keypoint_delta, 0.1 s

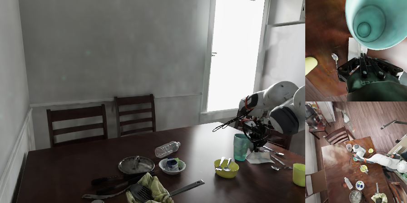R 620 519 1123, -2 100 -1, -15 1 99, 8. Camera 574, 1 21 98, 100 -3 0

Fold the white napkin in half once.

R502492499503499502507499486
